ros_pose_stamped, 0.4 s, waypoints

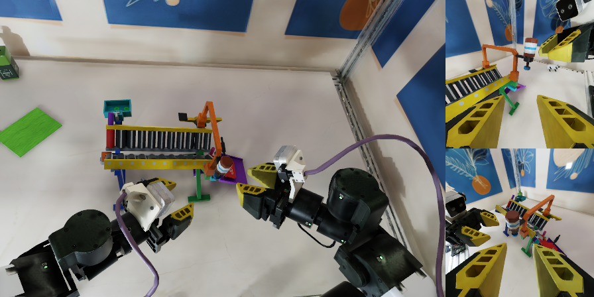R 229 -123 221, 58 77 -26, 76 -63 -16, 37. L 214 -2 187, 61 -77 -17, -79 -62 0, 46. Camera -1 -2 699, 53 -14 -84, -8 -99 12
right_pose: {position: {x: 0.2287, y: -0.1234, z: 0.2209}, orientation: {x: -0.738, y: -0.291, z: -0.520, w: 0.316}}
right_gripper: {position: 0.0375}
left_pose: {position: {x: 0.2139, y: -0.0020, z: 0.1872}, orientation: {x: 0.689, y: -0.334, z: 0.579, w: 0.281}}
left_gripper: {position: 0.0464}

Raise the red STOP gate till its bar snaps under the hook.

right_pose: {position: {x: 0.2430, y: -0.1422, z: 0.2141}, orientation: {x: -0.769, y: -0.293, z: -0.422, w: 0.380}}
right_gripper: {position: 0.0377}
left_pose: {position: {x: 0.2139, y: -0.0021, z: 0.1870}, orientation: {x: 0.689, y: -0.334, z: 0.579, w: 0.281}}
left_gripper: {position: 0.0460}
